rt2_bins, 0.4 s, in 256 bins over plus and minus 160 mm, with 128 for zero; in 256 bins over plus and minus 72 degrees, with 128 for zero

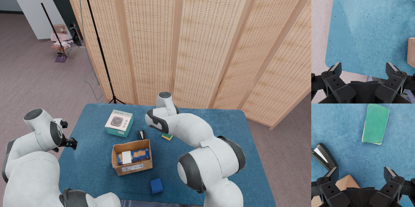R 547 -14 169, -6 2 -100, -26 -97 0, 85. L 300 507 277, 0 0 -100, 23 -97 0, 85. Camera -48 -10 1129, 65 4 -76, 8 -100 1

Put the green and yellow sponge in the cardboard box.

0 161 91 88 129 124 116 1 128 128 128 128 128 128 1
